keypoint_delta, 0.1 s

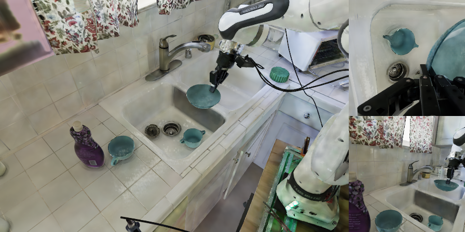R 168 639 759, -32 89 -31, -63 -45 -64, 3. Camera 761, 0 73 68, 100 0 0

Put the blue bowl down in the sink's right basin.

R525509548506500493512504499
